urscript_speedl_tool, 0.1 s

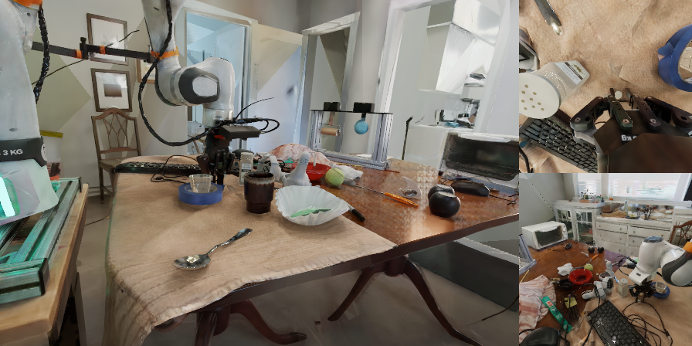R -117 221 768, 0 100 0, -60 0 -80, 29. Camera 236, 1 23 97, 100 -6 0

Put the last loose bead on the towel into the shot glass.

speedl(in_tool([0.005, 0.000, -0.001, 0.00, 0.00, 0.00]), a=5)
rq_move(255)
